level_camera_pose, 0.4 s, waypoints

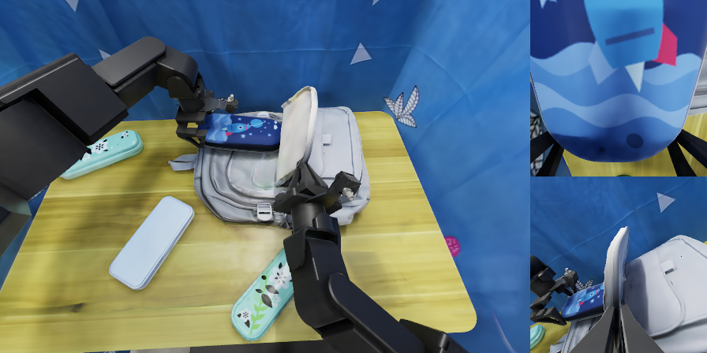R 68 379 242, -2 5 100, 87 48 -1, 5. L -169 482 423, 3 100 0, -5 0 -100, 94. Base. Camera 558, -1 87 50, 100 1 0
R517595310498505600587548499005 L458621356503600500495500400094 B500500500

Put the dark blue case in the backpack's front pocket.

R517595310498505600587548499000 L470621356504600500492500400054
